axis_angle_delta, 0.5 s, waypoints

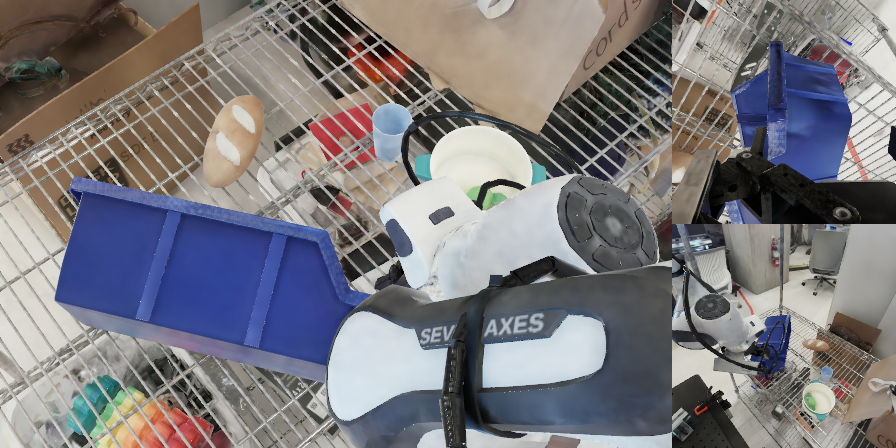R 524 147 151, 33 19 -92, -63 77 -7, 88. Camera 337 332 855, 38 -28 -88, -60 -80 0

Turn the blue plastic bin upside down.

position: 1.0 0.3 -2.3; rotation: -0.79 -0.61 0.00 0.4
